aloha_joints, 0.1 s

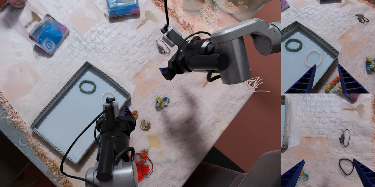R joints -35 -73 40 -131 -42 74 -24, 391 -261 148, 54 0 -84, 0 -100 0, 103. L joints -21 20 -26 -108 30 59 97, 423 -19 99, 51 -58 -63, -73 -68 3, 48. Camera 284 27 861, 14 -17 -97, -76 -65 0
[-0.365, 0.344, -0.462, -1.892, 0.526, 1.029, 1.699, 0.47, -0.606, -1.279, 0.691, -2.286, -0.734, 1.289, -0.426, 0.99]

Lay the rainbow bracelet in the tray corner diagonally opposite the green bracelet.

[-0.589, 0.340, -0.602, -1.725, 0.657, 1.175, 1.827, 0.46, -0.606, -1.279, 0.691, -2.286, -0.734, 1.289, -0.426, 1.00]
